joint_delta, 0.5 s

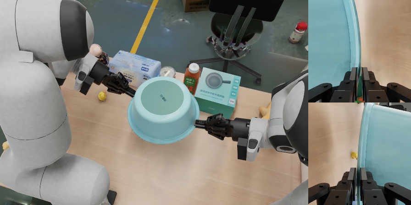R joints 28 5 -33 -161 85 102 63, 314 -56 161, 4 96 -28, 6 27 96, 5. L joints 0 17 23 -139 -58 96 -156, 383 206 145, -10 -90 -42, 3 42 -91, 5. Camera -109 -14 968, 49 13 -86, 26 -97 0

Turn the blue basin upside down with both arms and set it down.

R543561551500628666445495 L450518480445475660545495
